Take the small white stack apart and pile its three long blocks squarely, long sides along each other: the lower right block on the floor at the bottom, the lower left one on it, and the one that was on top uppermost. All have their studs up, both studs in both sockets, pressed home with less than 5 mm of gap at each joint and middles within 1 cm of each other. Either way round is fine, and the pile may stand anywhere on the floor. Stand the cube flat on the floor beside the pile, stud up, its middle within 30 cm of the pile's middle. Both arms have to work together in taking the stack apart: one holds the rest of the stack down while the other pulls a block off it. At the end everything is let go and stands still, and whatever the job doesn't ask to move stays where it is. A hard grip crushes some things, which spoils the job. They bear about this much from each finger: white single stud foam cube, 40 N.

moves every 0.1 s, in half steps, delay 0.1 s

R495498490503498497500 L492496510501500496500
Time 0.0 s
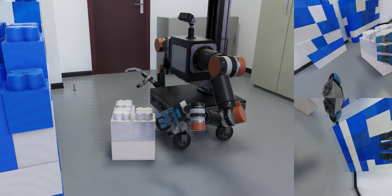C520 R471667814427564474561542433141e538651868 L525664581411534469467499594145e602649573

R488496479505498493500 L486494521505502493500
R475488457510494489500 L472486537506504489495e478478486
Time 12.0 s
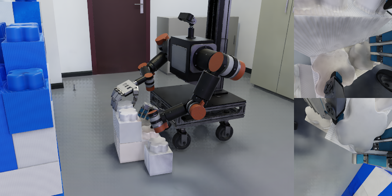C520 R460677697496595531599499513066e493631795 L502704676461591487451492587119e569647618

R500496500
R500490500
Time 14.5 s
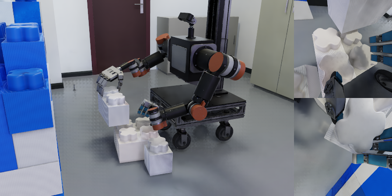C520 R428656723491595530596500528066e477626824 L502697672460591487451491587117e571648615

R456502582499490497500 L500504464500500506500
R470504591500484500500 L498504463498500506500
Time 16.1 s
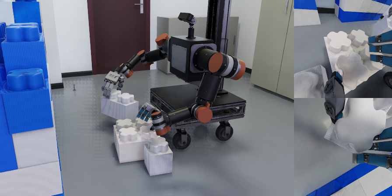C520 R425685784480595523574500567066e489619874 L501699659453587485450488586116e575650609

R504602499
R504594499e516566448
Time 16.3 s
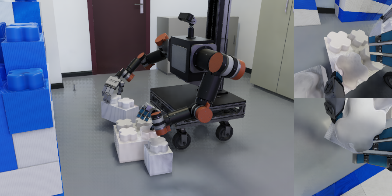C520 R426696784480595523574499567066e490625869 L501699659453587485450488586116e575650609

R503590497e518566443
R503564497
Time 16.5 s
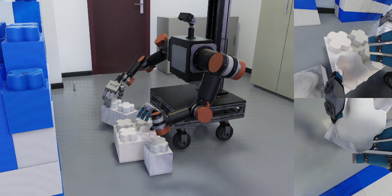C520 R426706784480595523574499567066e491631864 L501699659453587485450488586116e575650609

R503538497
R503524499
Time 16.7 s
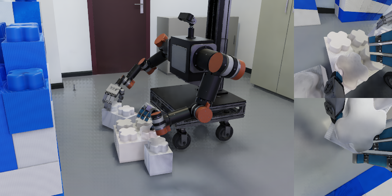C520 R426712784480595523574499567066e492635860 L501699659453587485450488586116e575650609

R503516499
R500508500501498498540
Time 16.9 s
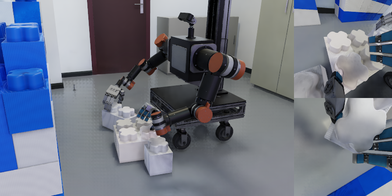C520 R426714783480595523574499567066e492636858 L501699659453587485450488586116e575650609

R500502500501498498540e509512493
R500498500502500501540e512512496
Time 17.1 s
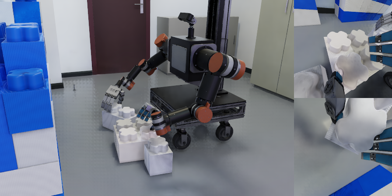C520 R426715784481595523574498568091e492637857 L501699659453587485450488586116e575650609

R501500498499502502535
R501500498500500500519
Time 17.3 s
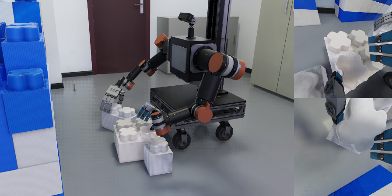C520 R426714783481595524574498567118e493638857 L501699659453587485450488586116e575650609

hold
hold
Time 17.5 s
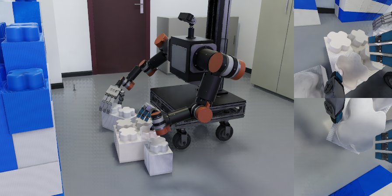C520 R426714783481595524574498567128e493638857 L501699659453587485450488586116e575650609

hold
hold
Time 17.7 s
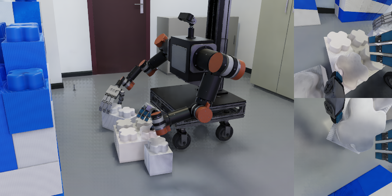C520 R426714783481595524574498567129e493638857 L501699659453587485450488586116e575650609

hold
R500484500 L498514499500502500500
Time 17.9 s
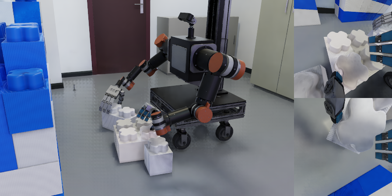C520 R426714783481595524574498567129e493638857 L501699659453587485450488586116e575650609

R500468500 L498530499
R499462502499500502507 L500540500
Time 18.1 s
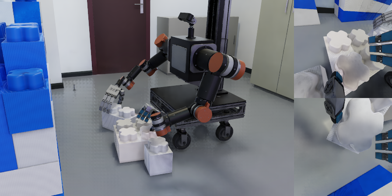C520 R426712783481595524574498567129e493637859 L501701659452587486451487586116e574650609

R499460502499500502507 L500546500
R499460502500500500506 L500546500
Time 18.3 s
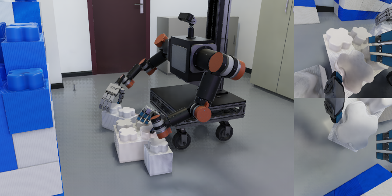C520 R426708783481595524574498567133e493635862 L501706659452587486451487586116e573649609

R497460501 L500544500
R497464501500502500505e507494517 L502530501
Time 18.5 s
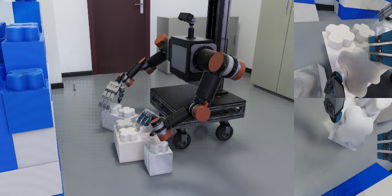C520 R426704783481595524574498567136e493634864 L501711659452587486451487587116e571648610

R499468502e509498516 L502516501
R504482501496516499500 L500508500498500499469
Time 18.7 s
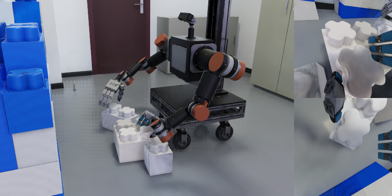C520 R426700783481595524574498567138e494633866 L501714659452587486451487586116e570647610

R506494502492528497500 L500500500498500499469
R512500502491528497500 L500498500500500500477
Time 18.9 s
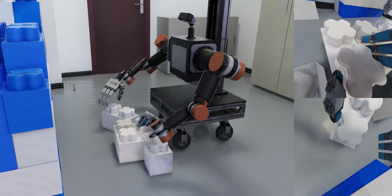C520 R426698784483596524580499561139e497635868 L501714659453587485451488586088e570647610

R513502500491528495500 L500500500500500500476
R511502500491528495500 L498500499500500500493
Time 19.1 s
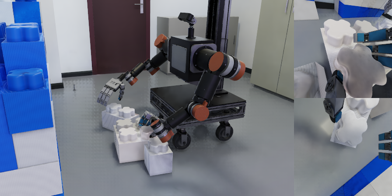C520 R427698784487597522586500551139e503638869 L501714659453587485451488587069e570647610

R511502500491530497500
R513502500491530495500 L502482494
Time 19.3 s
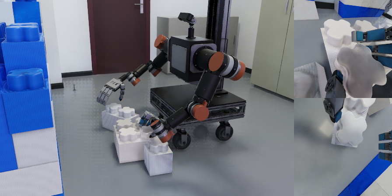C520 R428699784490597521591500542140e509643869 L501714659453587485451488587067e570647610

R513502498491530495500 L503466491
R511502500491530497500 L500430494
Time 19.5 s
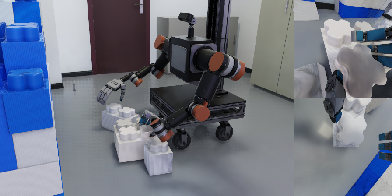C520 R429699784494598519595500531140e516649865 L501711658453587485451488586067e571648609

R511502498489530494500 L499394497
R511502498491528495500 L498384499
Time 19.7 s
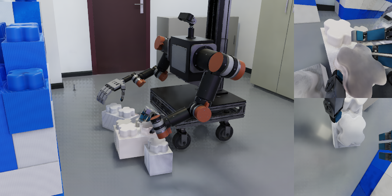C520 R430699784496598517597500522140e522653861 L501705658454587485451489586066e573649608

R511502498491530497500 L498378499
R511502498489530496500 L496378499
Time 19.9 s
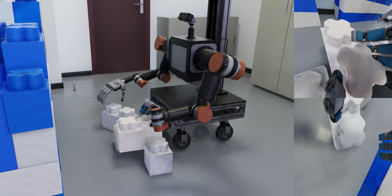C520 R431699785500599514600499509140e531659852 L502689658454587485451489586066e574649607

R511502498489530494500e555518430 L494376498
R509502499493528495500e544512437 L496388499
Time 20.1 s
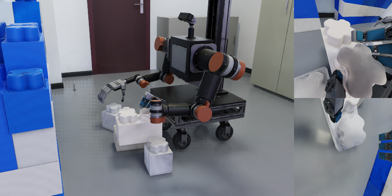C520 R432699784503600509600497497140e538662843 L502675658454587485451489586066e572648605

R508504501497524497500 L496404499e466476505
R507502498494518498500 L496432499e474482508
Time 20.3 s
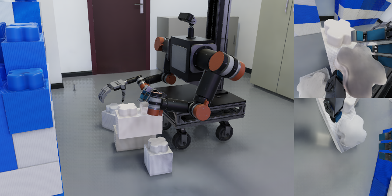C520 R433699785505600507599495487140e543663837 L502664658453587485451489587066e569646605

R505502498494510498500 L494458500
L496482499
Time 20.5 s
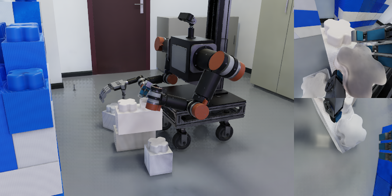C520 R433699784506600504598494482140e546663831 L501658658453587485451488587066e567644605

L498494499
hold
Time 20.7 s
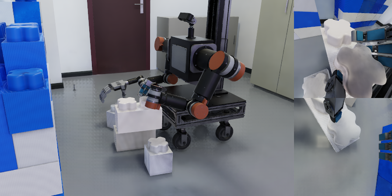C520 R434700784507600504598494481140e546663830 L501656658453587485451488587066e566644605

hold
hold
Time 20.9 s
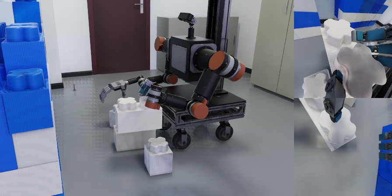C520 R434700784507600504598494481140e546663830 L501656658453587485451488587066e566644605

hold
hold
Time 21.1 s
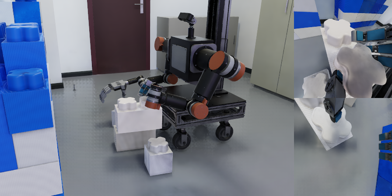C520 R433700784507600504598494481140e546663830 L501656658453587485451488587066e566643605

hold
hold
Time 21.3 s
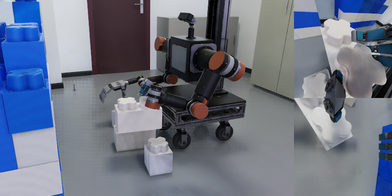C520 R433700784507600504598494481140e547663830 L501656658453587485451488587066e566643605

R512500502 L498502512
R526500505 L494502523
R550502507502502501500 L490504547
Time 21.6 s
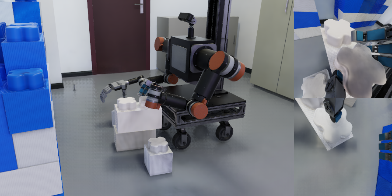C520 R435699785507600504598494481140e549663830 L501656659453587485451488586066e566643606

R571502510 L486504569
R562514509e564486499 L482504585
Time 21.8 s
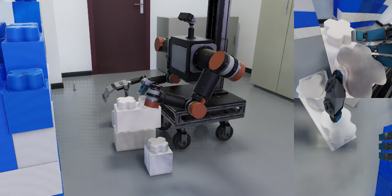C520 R441699786506600505598495480140e555662829 L499657665453587485451488586066e565643610

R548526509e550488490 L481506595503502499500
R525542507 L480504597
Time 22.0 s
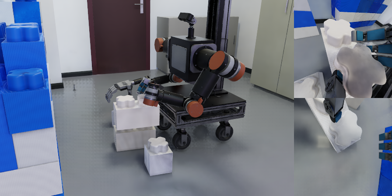C520 R447701787506600504598495480140e561660828 L497657675453587485451488586067e564642616

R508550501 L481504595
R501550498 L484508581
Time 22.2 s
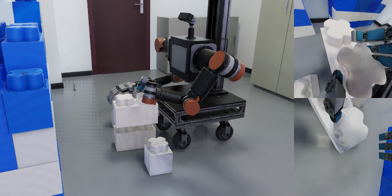C520 R449706787506600504598495480140e564660826 L495658685453587486451488587067e562641622

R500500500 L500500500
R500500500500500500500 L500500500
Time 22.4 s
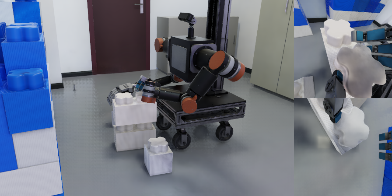C520 R450707787507600504598494480140e564660824 L493659691453587486452488587066e561639626

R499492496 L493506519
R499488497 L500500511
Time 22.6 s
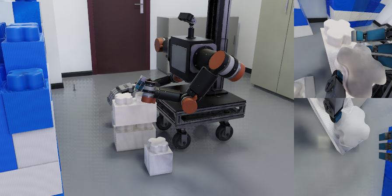C520 R450707787507600503598493480140e564660824 L493659691453587486451488587067e561639625

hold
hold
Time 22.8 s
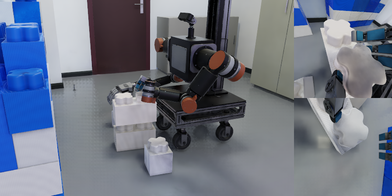C520 R450705787508600503598493480140e564660825 L493659692453587486452488587067e561639626

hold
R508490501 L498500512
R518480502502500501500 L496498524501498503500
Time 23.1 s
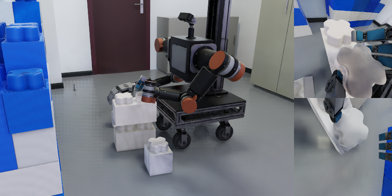C520 R450705787508600502598493480140e564659826 L493659692453587486452488587067e561639626

R524488504 L498510523
R524496504504498501500 L500524517e501502490
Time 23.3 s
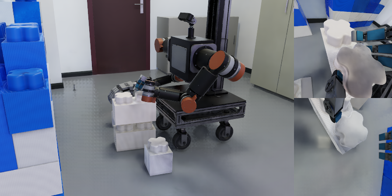C520 R452703787507600503598494479140e566659827 L492659695452587486451487586066e561639627

R514522503 L501528509e499500480
R504546499 L500528500
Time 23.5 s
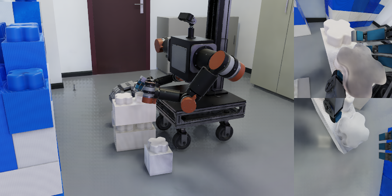C520 R454704788507600505598495480140e568658826 L492662697452587486451486586067e562639627

R500552500 L500524500
R500550500 L502522501
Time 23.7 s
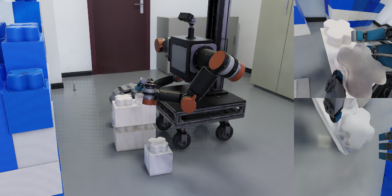C520 R454709788506600505598495480140e568658823 L492665697452587486451487586067e562640626

R500534500 L502530501
R500518500 L500540500e503502486
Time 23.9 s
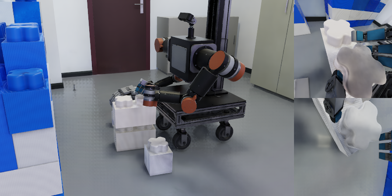C520 R454714788506600505598495480140e567658820 L492667697452587486451487586067e563640625

R500508500498500499472 L500542500e502502484
R501502498498500499472 L501540498
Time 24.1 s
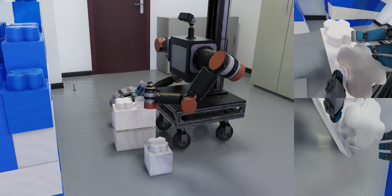C520 R454715788507600505598494480126e567658820 L492672697452587486451486586067e563641624

R500500500500500500478 L504526489501502498500
R500498500500500500474 L507514479
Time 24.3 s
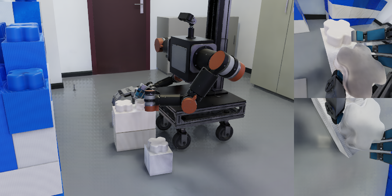C520 R454716788507600504598494480102e567658820 L492675696452587487452486586067e563641624

R500498500500500500472 L508506465500504500500
R500500500500500500474 L512502453500506500500
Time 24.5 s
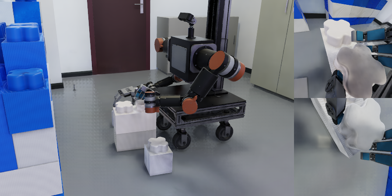C520 R454715788507600504598494480081e567658820 L493677693452587487453486587067e564642622

R500500500500500500491 L511500451500506500500
L511500451500506500500
